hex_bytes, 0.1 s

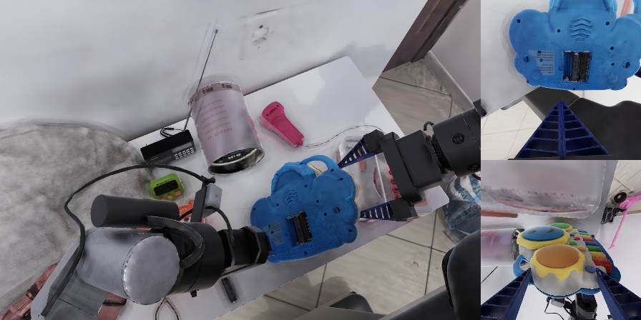R 192 583 173, -69 71 -15, 21 0 -98, 88. L 50 598 68, 64 75 16, 72 -66 21, 3. Camera 746, 0 93 37, 100 0 0

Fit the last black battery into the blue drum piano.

8008008008008008008BE7AE74584F90A79F796F98
